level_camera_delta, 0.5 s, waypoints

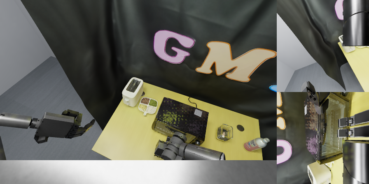R 235 871 257, 41 20 89, 72 -67 -18, 52, tips -107 -43 148, -127 -96 149, -106 -117 149, -51 -80 41, -34 -101 42. L -401 655 320, -29 33 90, 96 4 29, 168, tips -105 4 160, -203 186 113, -182 211 113, -47 84 40, -29 104 40. Base. Camera 1080, 0 81 59, 100 0 0

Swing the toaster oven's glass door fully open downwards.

R502505522501500497493t500498499i504504499m504504499r500500499l500500499 L500498500500500500500t500500500i500500500m500500500l500500500
